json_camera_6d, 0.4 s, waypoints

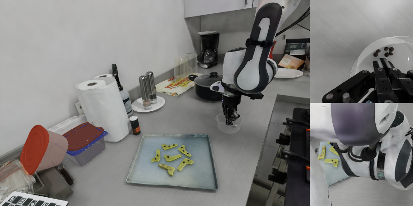R 351 98 750, 13 88 45, 3 45 -89, 5. Camera 488, -13 -88 -45
{"arm": {"position": [0.351, 0.098, 0.750], "rotation": [0.991, -0.130, -0.029, 0.033, 0.451, -0.892], "gripper": 0.005}}

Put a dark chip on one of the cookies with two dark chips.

{"arm": {"position": [0.322, 0.028, 0.696], "rotation": [0.990, -0.143, -0.013, 0.052, 0.442, -0.896], "gripper": 0.000}}
